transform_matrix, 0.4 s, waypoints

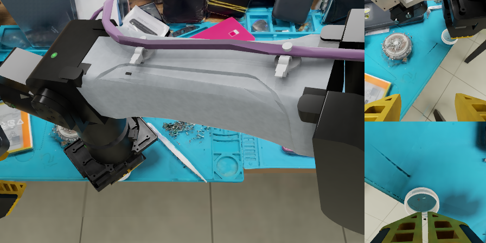R 178 106 29, -1 -2 -100, 64 -77 0, 1. L 150 238 94, 41 -58 -71, -82 -58 -1, 46. Camera -9 19 537, 46 0 -89, -1 -100 0
right matrix: 0.772 0.636 -0.013 0.178 0.636 -0.772 -0.017 0.106 -0.021 0.005 -1.000 0.029; gripper: 0.001
left matrix: 0.403 -0.817 0.413 0.150 -0.580 -0.577 -0.575 0.238 0.708 -0.008 -0.706 0.094; gripper: 0.046

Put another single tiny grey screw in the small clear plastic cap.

right matrix: 0.772 0.636 -0.009 0.180 0.636 -0.772 0.000 0.110 -0.006 -0.006 -1.000 0.028; gripper: 0.000
left matrix: 0.402 -0.817 0.413 0.150 -0.580 -0.577 -0.575 0.238 0.708 -0.008 -0.706 0.094
